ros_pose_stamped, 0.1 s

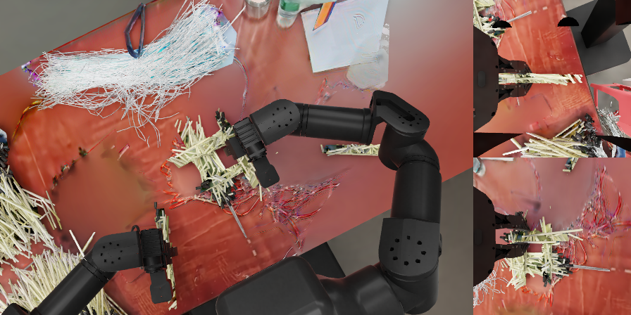R 412 -127 78, 18 0 -98, -1 100 0, 32. L 236 202 49, -1 0 -100, 31 95 0, 22. Camera 201 -15 1264, 15 -8 -99, -46 -89 0
right_pose: {position: {x: 0.4121, y: -0.1265, z: 0.0778}, orientation: {x: -0.006, y: 0.996, z: -0.002, w: 0.091}}
right_gripper: {position: 0.0322}
left_pose: {position: {x: 0.2363, y: 0.2018, z: 0.0494}, orientation: {x: -0.158, y: -0.987, z: 0.000, w: 0.007}}
left_gripper: {position: 0.0215}

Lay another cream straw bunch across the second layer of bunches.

right_pose: {position: {x: 0.4093, y: -0.1257, z: 0.0636}, orientation: {x: -0.004, y: 0.996, z: -0.002, w: 0.088}}
right_gripper: {position: 0.0000}
left_pose: {position: {x: 0.2405, y: 0.2021, z: 0.0764}, orientation: {x: -0.159, y: -0.987, z: -0.001, w: 0.000}}
left_gripper: {position: 0.0000}
